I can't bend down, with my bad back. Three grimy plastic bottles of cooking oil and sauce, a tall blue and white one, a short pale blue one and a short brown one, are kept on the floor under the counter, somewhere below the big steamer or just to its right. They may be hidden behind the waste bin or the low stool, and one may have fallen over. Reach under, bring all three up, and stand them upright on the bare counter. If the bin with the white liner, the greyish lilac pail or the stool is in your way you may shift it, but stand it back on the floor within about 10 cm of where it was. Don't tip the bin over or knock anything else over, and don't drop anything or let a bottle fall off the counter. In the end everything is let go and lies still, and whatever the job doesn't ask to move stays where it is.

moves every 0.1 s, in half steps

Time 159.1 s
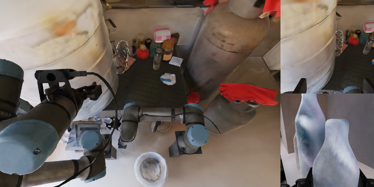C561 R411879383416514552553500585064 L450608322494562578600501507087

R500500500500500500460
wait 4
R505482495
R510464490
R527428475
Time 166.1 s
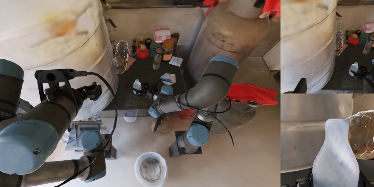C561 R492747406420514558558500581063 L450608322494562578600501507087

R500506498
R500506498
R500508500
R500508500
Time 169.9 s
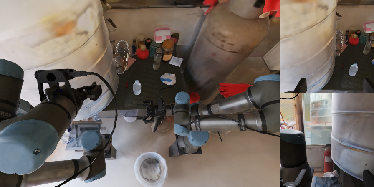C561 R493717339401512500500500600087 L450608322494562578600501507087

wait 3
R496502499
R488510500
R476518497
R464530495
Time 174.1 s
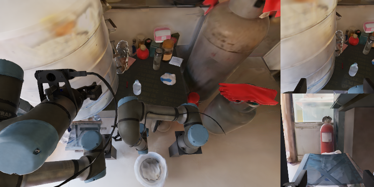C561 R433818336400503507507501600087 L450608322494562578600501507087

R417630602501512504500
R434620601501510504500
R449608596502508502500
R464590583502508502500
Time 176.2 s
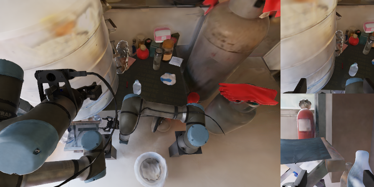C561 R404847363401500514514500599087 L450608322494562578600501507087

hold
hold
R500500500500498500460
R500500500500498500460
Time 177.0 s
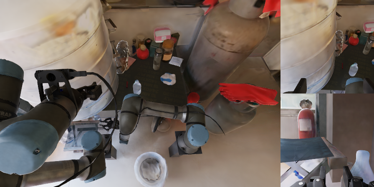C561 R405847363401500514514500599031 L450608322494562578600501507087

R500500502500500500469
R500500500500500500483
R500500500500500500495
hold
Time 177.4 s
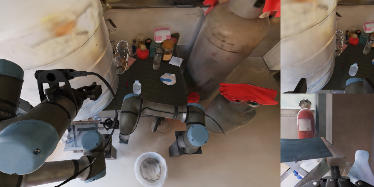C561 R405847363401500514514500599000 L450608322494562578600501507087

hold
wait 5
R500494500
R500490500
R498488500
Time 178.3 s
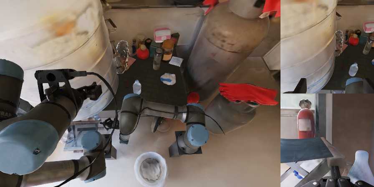C561 R405846363401500514514500599000 L450608322494562578600501507087

R496492499
R498496500
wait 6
R502498513500506500500
R503498525500510500500
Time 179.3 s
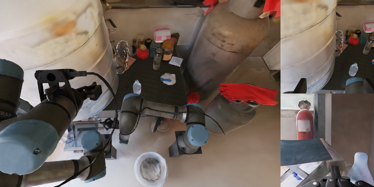C561 R405846364401500516516500599000 L450608322494562578600501507087

R506498534500516500500
R506498532500516500500
R506496534500516500500
R505496525500512500500
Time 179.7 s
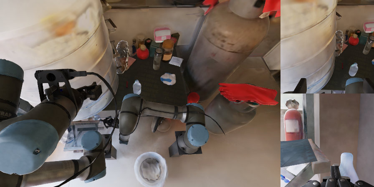C561 R406845370403500526526500597000 L450608322494562578600501507087

R492498521500508500500
R481500517
R473500515500504500500
R476504510498502500500
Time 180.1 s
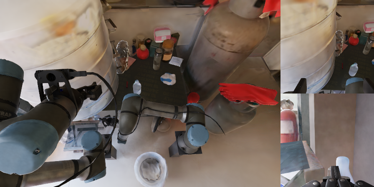C561 R402844374404499529529500596000 L450608322494562578600501507087

R475506503498500498500
R470506498498496500500
R480506500
R494506489500496500500
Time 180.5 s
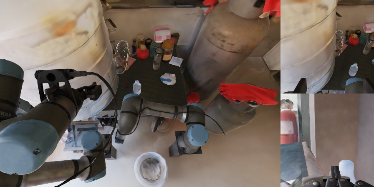C561 R397844374404500528528501596000 L450608322494562578600501507087

R507508475500494498500
R507506465500492498500
R505502464500492500500
R502500466500492500500
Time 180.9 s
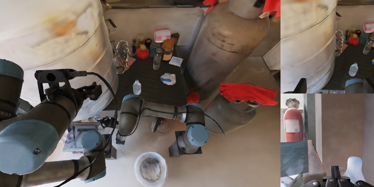C561 R399845368403500524524500597000 L450608322494562578600501507087

R503500464500492500500
R502500466500492500500
R502500468500494500500
R503500472
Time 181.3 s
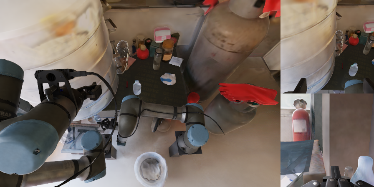C561 R399845363402500520520500598000 L450608322494562578600501507087

R503500472500496500500
R504498476
R502500478
R502500480500496500500
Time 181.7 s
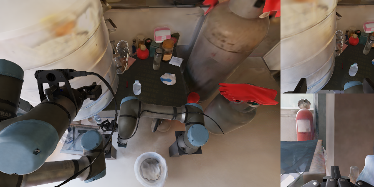C561 R400845358402500518518500598000 L450608322494562578600501507087

R502500480
R503500482
R503500486
R503500486
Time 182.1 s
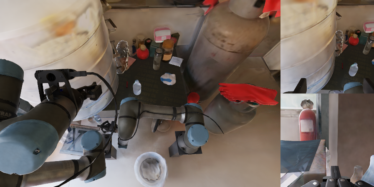C561 R400845356401500517517500599000 L450608322494562578600501507087

R502500488500498500500
R502500488
R500500490
R502500490
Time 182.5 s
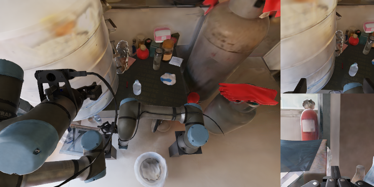C561 R401845354401500516516500599000 L450608322494562578600501507087

R502500490
R501500492500498500500
R499500494
R499500494
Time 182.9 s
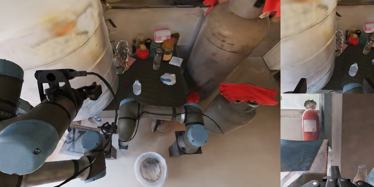C561 R401845353401500515515500599000 L450608322494562578600501507087

R501500494
R501500492
R501500492
R499498494
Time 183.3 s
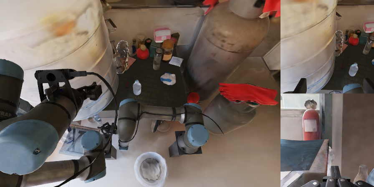C561 R401845352401500515515500599000 L450608322494562578600501507087

R499500494500498500500
R501500492
R501500492
R503500494
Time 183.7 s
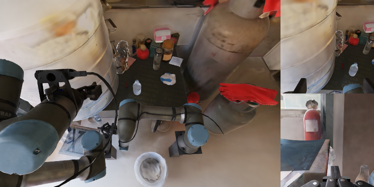C561 R401845351401501514514500599000 L450608322494562578600501507087

R499500496
hold
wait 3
R499512514500502498500
R499542557498510491500
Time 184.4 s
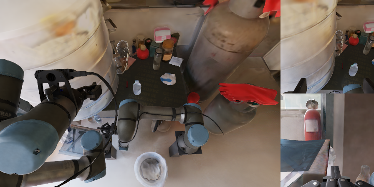C561 R401846352401501515515500599000 L450608322494562578600501507087

R502576608495520481500
R510598640493528474500
R517592634494526477500
R518566597495520483500
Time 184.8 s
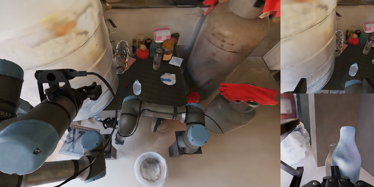C561 R402861374406515529530500595000 L450608322494562578600501507087

R513534547498510491500
R506512513
R506506501
R504504501
R504504501
R504504501
R504504501
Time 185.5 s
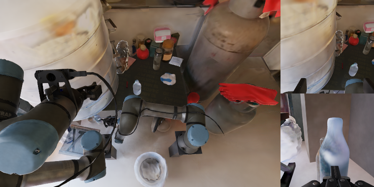C561 R403863378407518532533500595000 L450608322494562578600501507087

hold
hold
hold
hold
R500500500500500500540
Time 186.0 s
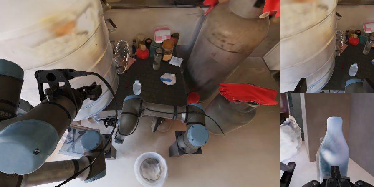C561 R403863378407518532533500595000 L450608322494562578600501507087

R500500500500500500540
R500500500500500500540
R500500500500500500540
R500500500500500500540
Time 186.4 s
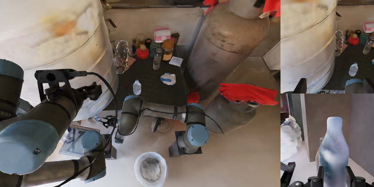C561 R403863378407518532533500595043 L450608322494562578600501507087

R500500500500500500540
R500500500500500500539
R500500500500500500527
R500500500500500500515
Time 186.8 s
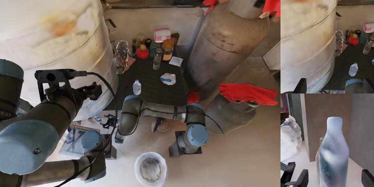C561 R403863378407518532533500595085 L450608322494562578600501507087

hold
hold
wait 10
R480506506
R435516522
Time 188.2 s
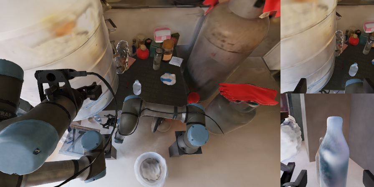C561 R401864379407518532533500594087 L450608322494562578600501507087

R400520536
R408514533
R454506518
R487502506
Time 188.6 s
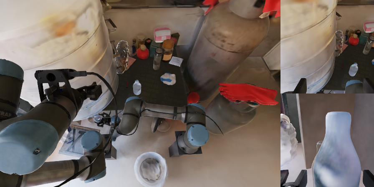C561 R387866383407518532533500594087 L450608322494562578600501507087

hold
hold
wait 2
R500500500500500500460
R500500500500500500460
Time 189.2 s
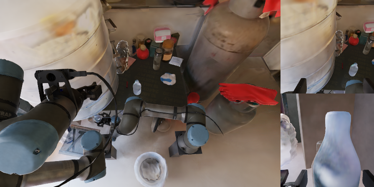C561 R387866383407518532533500594079 L450608322494562578600501507087

R500500500500500500460
R500500500500500500460
R500500500500500500460
R500500500500500500460
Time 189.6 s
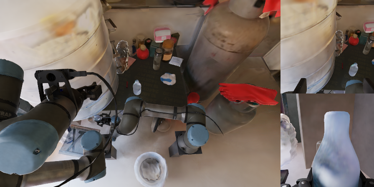C561 R387866384407518532533500594062 L450608322494562578600501507087

R500500500500500500460
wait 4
R509484496
R518468493
R540432481502500502490
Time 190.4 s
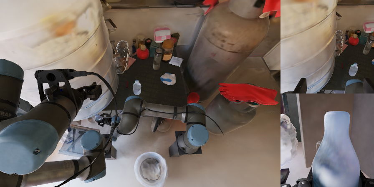C561 R391864383407518532533500594062 L450608322494562578600501507087

R550406471
R567394460505500505490
R569398458505502505490
R572402453507502505490
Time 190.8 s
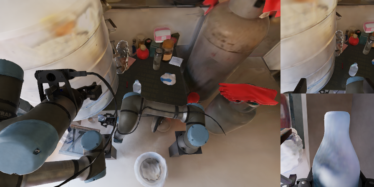C561 R404847376407515533533498594062 L450608322494562578600501507087

R572404451507502505490
R571404448507500505490
R571406448507502505490
R569406446505502505490
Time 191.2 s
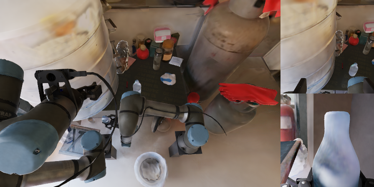C561 R418831367407512535535495594062 L450608322494562578600501507087

R568406442507502505490
R566404441507500505490
R566406439507502505490
R564406441507502505490
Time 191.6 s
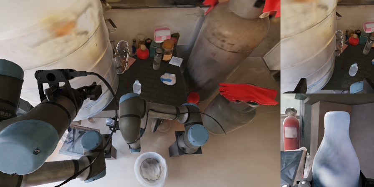C561 R431815356407508536536492593062 L450608322494562578600501507087

R564406439507502505490
R563402439507502505490
R561402438505502505490
R559400438505502505490
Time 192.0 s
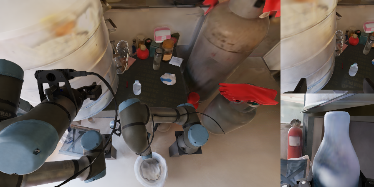C561 R443798345408504538537489592062 L450608322494562578600501507087

R558400440507500505490
R556398441507502505490
R556398443507502507490
R551394447505502507490
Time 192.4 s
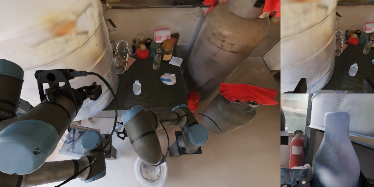C561 R453780335408499539539486591062 L450608322494562578600501507087

R552392449507500505490
R547386458505502505490
R548386462507502505490
R543382478505502505490
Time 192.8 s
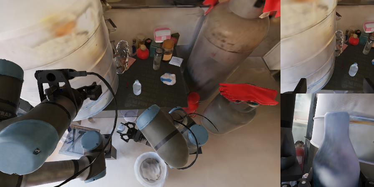C561 R462759327409495540540483590062 L450608322494562578600501507087

R541380485507502505490
R533376508505502505490
R530378522507502505490
R526384548505502505490
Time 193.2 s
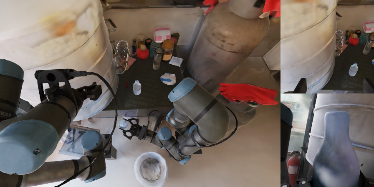C561 R469737329409490541542480589062 L450608322494562578600501507087

R523390559505502505490
R515412562505502505490
R510428555505500505490
R504464533
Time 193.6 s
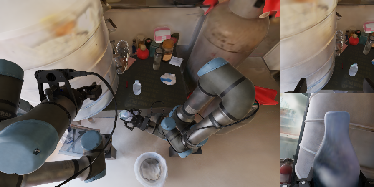C561 R472722339410487541543478588062 L450608322494562578600501507087

R503482515
hold
hold
hold
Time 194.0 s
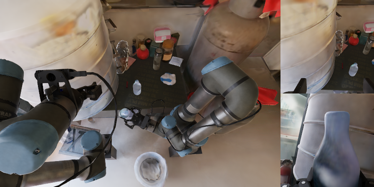C561 R472721340410486541543478588062 L450608322494562578600501507087

hold
R495498503
R481498513498500498490
R464496530495500495490
R448500549492500490490
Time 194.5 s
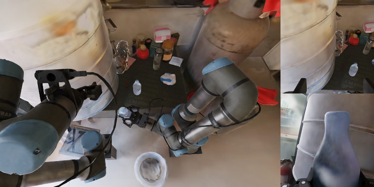C561 R468721344409489541542479588062 L450608322494562578600501507087

R440510572488500490490
R439522596484502487490
R447534618477502483490
R459540631473504483490
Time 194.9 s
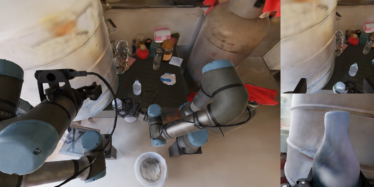C561 R457725361409502542542485590062 L450608322494562578600501507087

R474546636468504486490
R491544624470504488490
R503538602473504491490
R506524566483504495490
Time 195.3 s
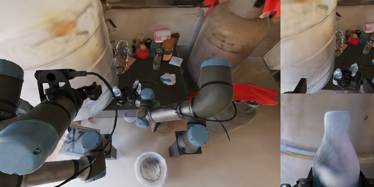C561 R455732382411516543543499590062 L450608322494562578600501507087

R502512531492502499490
R500502508
hold
hold
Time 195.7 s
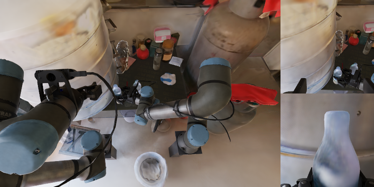C561 R455733385411517543544501590062 L450608322494562578600501507087

hold
R500502502
R500504500
R500506500
R500506500
R500508500
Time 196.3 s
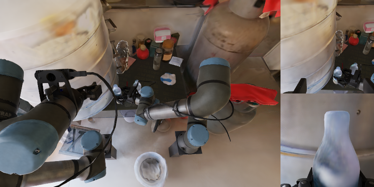C561 R455734385411517543544500590062 L450608322494562578600501507087

R500508500
R500508500
R502508500
R502508498
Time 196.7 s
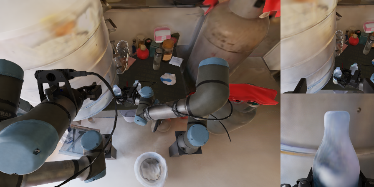C561 R455735385411517543544500590062 L450608322494562578600501507087

R502508498
R500508498
R500508500
R500508500
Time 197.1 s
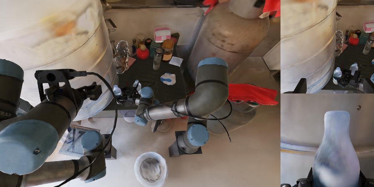C561 R455736385411517543544500590062 L450608322494562578600501507087

R500508500
R500508498
R500508498
R500508498
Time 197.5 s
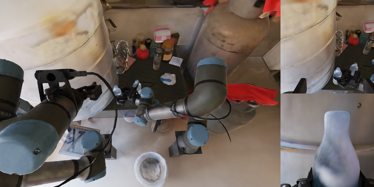C561 R455737385411517543544500590062 L450608322494562578600501507087

R500508500
R502510498
R500500500
hold
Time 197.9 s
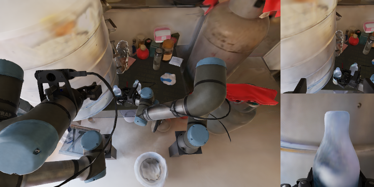C561 R455737385411517543544501590062 L450608322494562578600501507087

R500498500
hold
R500498500500500502526
R500498500500500502526
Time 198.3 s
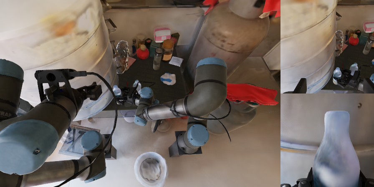C561 R455736385411517543544501590064 L450608322494562578600501507087

R500498500500500502526
R502500500500500500520
R527468487500500500508
R554438474
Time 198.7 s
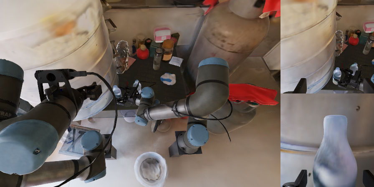C561 R458733384411517543544501590087 L450608322494562578600501507087

R574416463
R572418463
R545448476
R518478489
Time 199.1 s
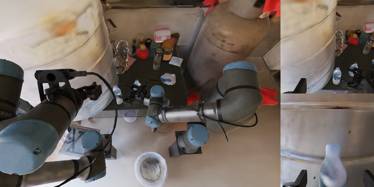C561 R469721378411516543544501590087 L450608322494562578600501507087

hold
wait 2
R503502452502486500500
R519504345501454504500
R544508256502426509500
